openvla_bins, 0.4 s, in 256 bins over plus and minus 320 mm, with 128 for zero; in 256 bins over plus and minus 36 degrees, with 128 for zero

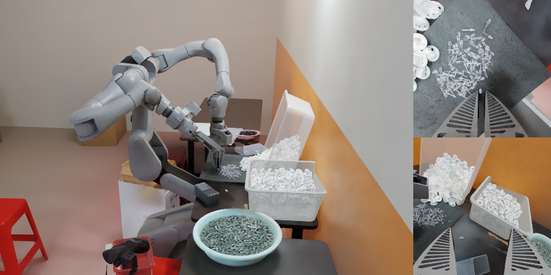R 33 45 1640, 76 61 20, 26 0 -97, 119. L 51 145 1943, -1 94 34, -80 20 -56, 12. Camera 819, 0 -94 -34

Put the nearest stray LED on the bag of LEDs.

128 128 128 128 128 128 252 128 129 128 128 128 128 25
